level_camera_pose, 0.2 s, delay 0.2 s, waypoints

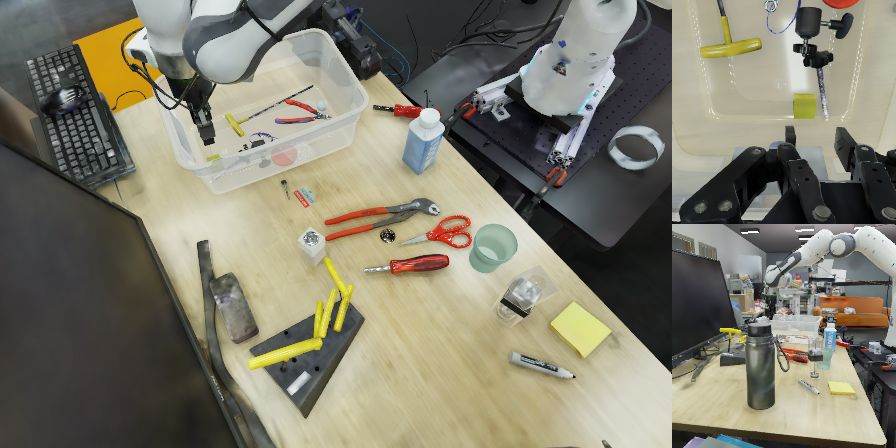R -271 667 565, -6 100 -3, 40 0 -92, 39. Camera 786, -2 88 47, 100 2 0
R432667391494600497540500408039

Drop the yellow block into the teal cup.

R429680390494600498540501408039
